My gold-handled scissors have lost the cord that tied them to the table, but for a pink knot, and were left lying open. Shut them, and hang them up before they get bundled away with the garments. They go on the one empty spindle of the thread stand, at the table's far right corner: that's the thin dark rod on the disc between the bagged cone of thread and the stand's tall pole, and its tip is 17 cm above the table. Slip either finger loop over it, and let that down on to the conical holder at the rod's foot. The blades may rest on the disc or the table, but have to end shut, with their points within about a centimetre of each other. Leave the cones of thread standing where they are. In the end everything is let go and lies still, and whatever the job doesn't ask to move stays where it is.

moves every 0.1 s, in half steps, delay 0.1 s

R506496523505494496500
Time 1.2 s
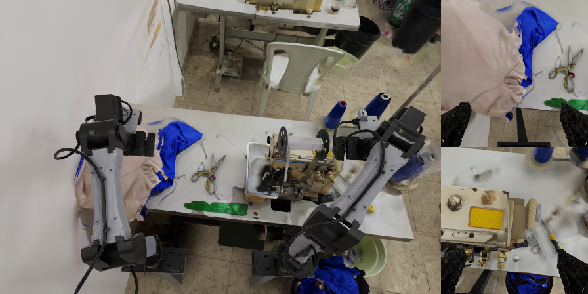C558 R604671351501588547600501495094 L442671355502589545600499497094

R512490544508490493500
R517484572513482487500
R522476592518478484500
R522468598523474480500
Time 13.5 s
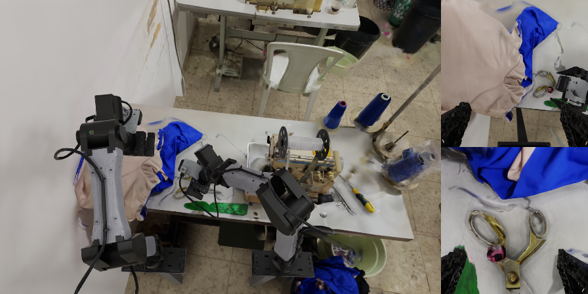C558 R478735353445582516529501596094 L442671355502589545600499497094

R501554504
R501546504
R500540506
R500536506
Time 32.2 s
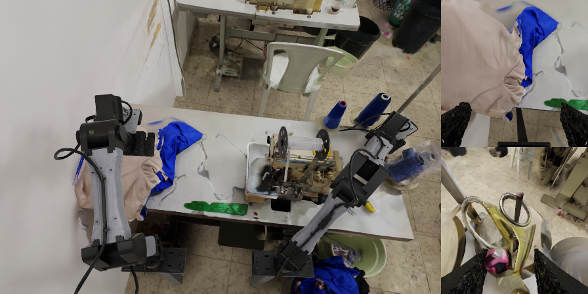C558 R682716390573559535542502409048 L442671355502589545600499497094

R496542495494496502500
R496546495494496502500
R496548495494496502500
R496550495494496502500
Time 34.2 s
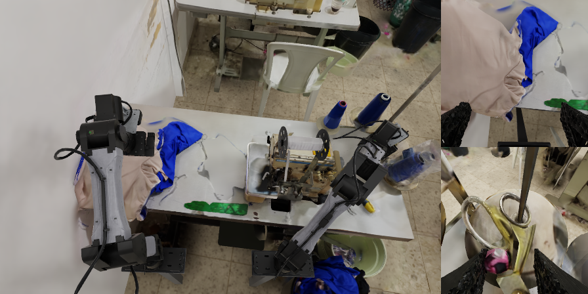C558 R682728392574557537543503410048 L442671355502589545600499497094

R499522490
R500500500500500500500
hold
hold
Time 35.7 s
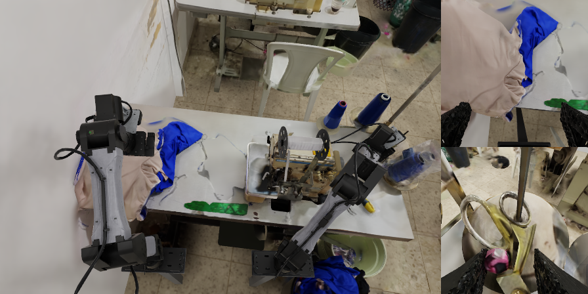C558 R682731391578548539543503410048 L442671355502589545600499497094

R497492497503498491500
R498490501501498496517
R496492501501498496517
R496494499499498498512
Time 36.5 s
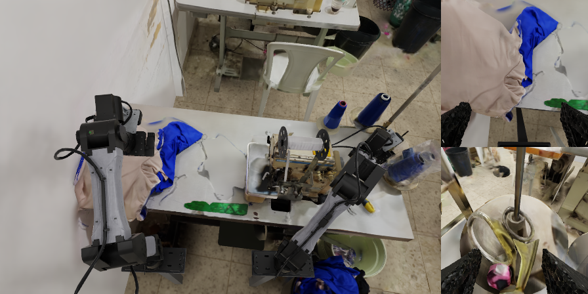C558 R683731391581542541543503410064 L442671355502589545600499497094

R489474497496500506500
R483448493494500508500
R477424489493500511500
R473396488496500512500
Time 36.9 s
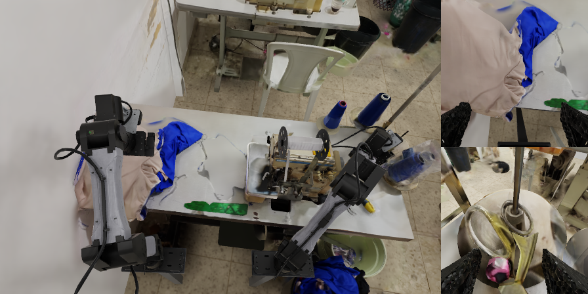C558 R681731390580546539544501410064 L442671355502589545600499497094

R469382489497500511500
R465382490498500513500
R461386492499500515500
R456390494499500515500
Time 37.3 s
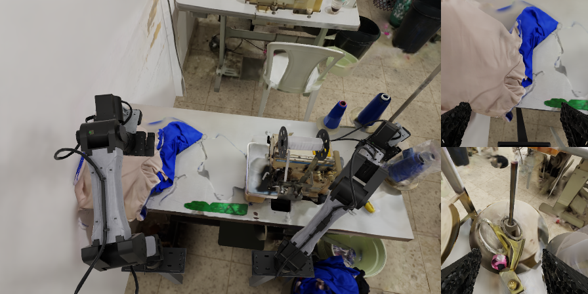C558 R678718387578551537543500410064 L442671355502589545600499497094

R449392493500500513500
R447392492501500510500
R446392490503502508500
R460414494504502505500
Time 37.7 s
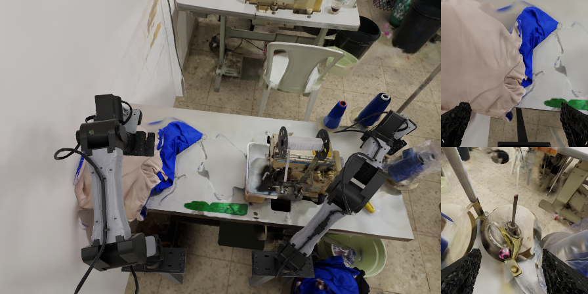C558 R673705385575555536544499410064 L442671355502589545600499497094

R473436496505504503500
R484458497505504503500
R487468500503502503500
R488466502505502503500
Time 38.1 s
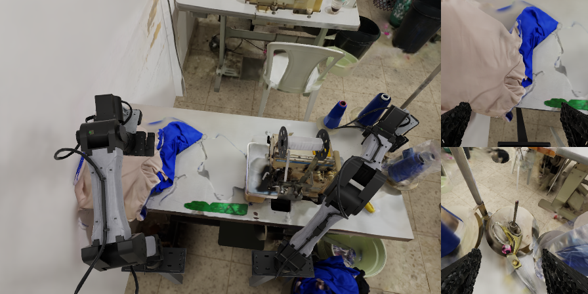C558 R670700384574556536544499410064 L442671355502589545600499497094

R491464503507502502500
R493464504508502499500
R492470503506502498500
R494478502
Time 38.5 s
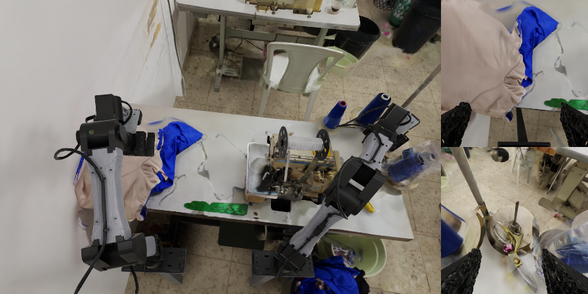C558 R670699385574557536543501410064 L442671355502589545600499497094

R498488501
hold
R502504499
R502504499
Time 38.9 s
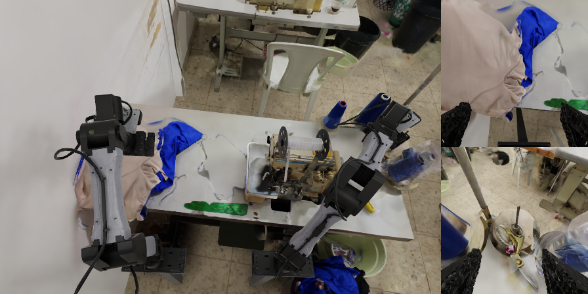C558 R669695385575556537543502410064 L442671355502589545600499497094

R502504499
R502504499
hold
R502504499
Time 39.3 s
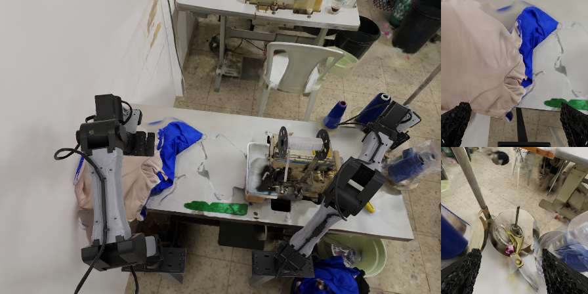C558 R669695385575556536543502410064 L442671355502589545600499497094

R502504499
R502504499
R502504499
hold
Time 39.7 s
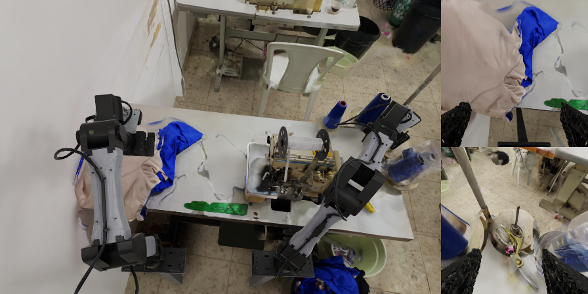C558 R669695385575556536543502410064 L442671355502589545600499497094

R502504499
hold
hold
hold
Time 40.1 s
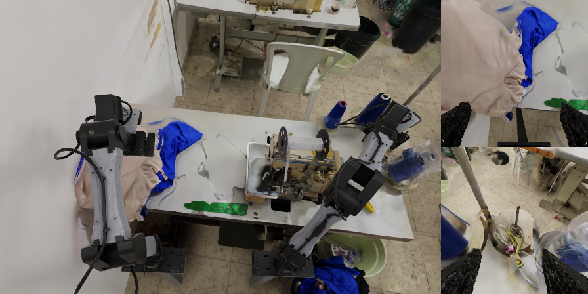C558 R669695385575556536543502410064 L442671355502589545600499497094

done
